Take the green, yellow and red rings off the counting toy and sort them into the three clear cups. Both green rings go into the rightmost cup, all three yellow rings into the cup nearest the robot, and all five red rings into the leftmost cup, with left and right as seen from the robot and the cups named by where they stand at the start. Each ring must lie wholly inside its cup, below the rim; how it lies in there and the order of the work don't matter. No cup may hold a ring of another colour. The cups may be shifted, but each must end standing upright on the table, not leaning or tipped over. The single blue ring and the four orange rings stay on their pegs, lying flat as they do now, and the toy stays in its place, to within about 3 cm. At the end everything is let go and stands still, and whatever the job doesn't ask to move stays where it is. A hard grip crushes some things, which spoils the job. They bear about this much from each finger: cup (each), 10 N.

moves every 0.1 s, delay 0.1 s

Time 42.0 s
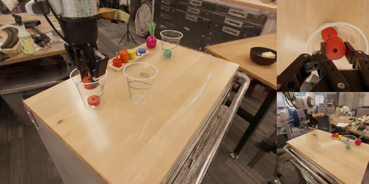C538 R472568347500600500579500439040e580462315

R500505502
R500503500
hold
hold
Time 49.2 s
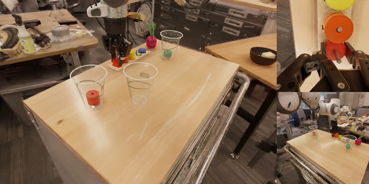C538 R484582404500600500580500439037e579492336

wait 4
R501496498
R502491498
R502483498
R502476498
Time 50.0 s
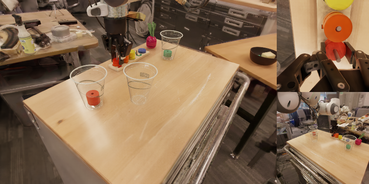C538 R484581404501600500580500440037e579490336

R502472498
R503471498
R503471499
R502473499
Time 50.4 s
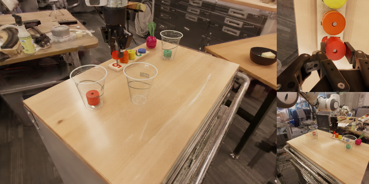C538 R484573403500600501580500440037e580486335

R501470496
R500467494
R496462478
R492458463
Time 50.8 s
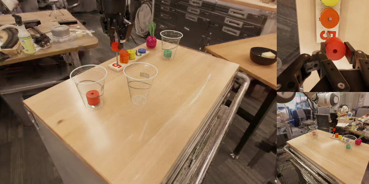C538 R484564402500600500580500440037e581481333

R487462441
R485468425
R485478414
R485486412501503499490
